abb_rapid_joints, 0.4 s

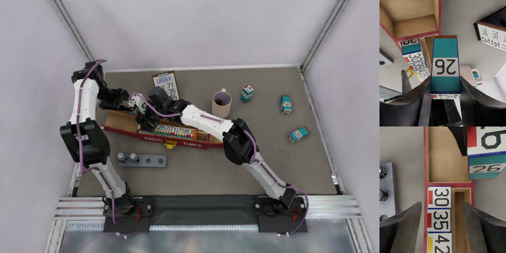R joints 55 140 128 -24 -20 -16, 339 249 128, 14 82 -55, 98 -17 0, 60. L joints 12 109 103 -75 16 -68, 391 308 181, 21 -23 -95, 95 -17 26, 36. Camera -157 10 965, 49 4 -87, 0 -100 -5
T_ROB_R: MoveAbsJ [54.6,140.5,128.5,-24.4,-20.4,-16.4], vmax, fine, tool0;
T_ROB_R: g_MoveTo 60.1;
T_ROB_L: MoveAbsJ [12.4,108.7,103.3,-74.6,16.2,-68.1], vmax, fine, tool0;
T_ROB_L: g_MoveTo 35.8;

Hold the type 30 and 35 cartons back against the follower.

T_ROB_R: MoveAbsJ [54.9,141.6,128.1,-23.0,-20.3,-16.0], vmax, fine, tool0;
T_ROB_R: g_MoveTo 60.6;
T_ROB_L: MoveAbsJ [12.4,108.7,103.3,-74.6,16.6,-68.1], vmax, fine, tool0;
T_ROB_L: g_MoveTo 23.8;
